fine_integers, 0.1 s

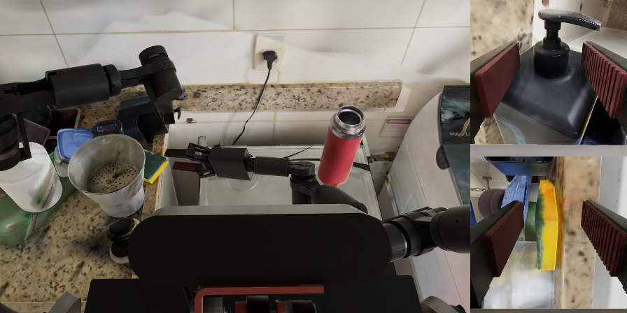R 566 187 37, 28 94 -22, 2 -24 -97, 50. L 712 207 80, 45 7 -89, -88 -11 -46, 53. Camera -152 12 941, 63 1 -78, -1 -100 -2
56599,18663,3748,-17938,1827,-2647,5041,71242,20651,7956,-20642,18072,-4253,5277

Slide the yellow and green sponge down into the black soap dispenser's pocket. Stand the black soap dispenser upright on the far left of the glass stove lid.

56862,20075,3566,-17864,1983,-2460,4917,71265,20758,7639,-20614,18179,-4224,5155
